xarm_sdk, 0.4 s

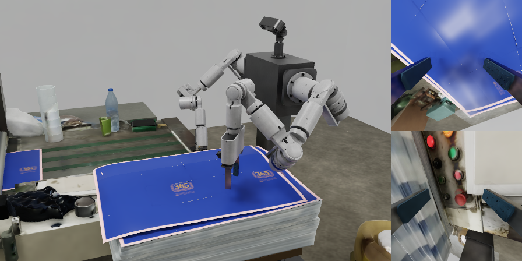R 358 -19 100, 12 47 -88, -22 -85 -48, 94. L 419 436 265, -2 -1 -100, -64 -77 2, 94. Camera 985 1615 924, -32 -88 -34, -94 34 0
right.set_servo_cartesian([357.7, -18.7, 99.9, -151.2, 0.0, -14.4])
right.set_gripper_position(850)
left.set_servo_cartesian([419.3, 435.8, 265.4, 178.9, 0.2, -40.0])
left.set_gripper_position(850)

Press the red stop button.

right.set_servo_cartesian([354.8, -10.5, 101.5, -150.2, -0.1, -14.4])
left.set_servo_cartesian([419.2, 435.8, 265.2, 178.9, 0.2, -40.0])
